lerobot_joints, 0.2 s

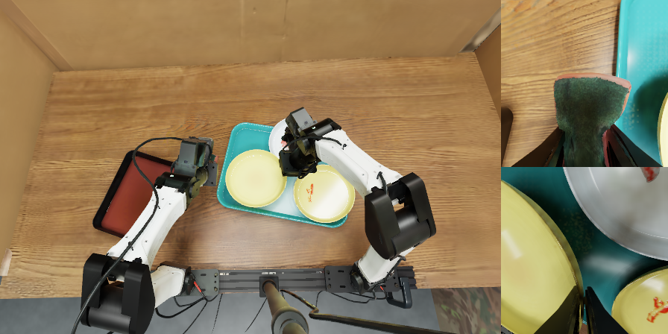R joints 24 107 76 -56 -20 21, 300 -54 75, -8 34 -94, 7 -94 -34, 3. L joints -13 80 44 -25 -4 -5, 321 185 87, 49 -6 -87, -14 -99 -1, 31. Camera 35 26 891, 33 3 -94, -2 -100 -4
{"right_j1.pos": 24.3, "right_j2.pos": 107.1, "right_j3.pos": 75.8, "right_j4.pos": -56.1, "right_j5.pos": -20.3, "right_j6.pos": 20.9, "right_grip.pos": 4, "left_j1.pos": -13.0, "left_j2.pos": 80.3, "left_j3.pos": 44.2, "left_j4.pos": -24.6, "left_j5.pos": -3.8, "left_j6.pos": -5.2, "left_grip.pos": 33}

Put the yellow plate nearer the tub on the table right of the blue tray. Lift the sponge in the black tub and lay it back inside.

{"right_j1.pos": 19.4, "right_j2.pos": 103.8, "right_j3.pos": 76.3, "right_j4.pos": -58.8, "right_j5.pos": -19.8, "right_j6.pos": 19.2, "right_grip.pos": 0, "left_j1.pos": -12.2, "left_j2.pos": 79.6, "left_j3.pos": 43.5, "left_j4.pos": -25.5, "left_j5.pos": -2.1, "left_j6.pos": -3.5, "left_grip.pos": 30}
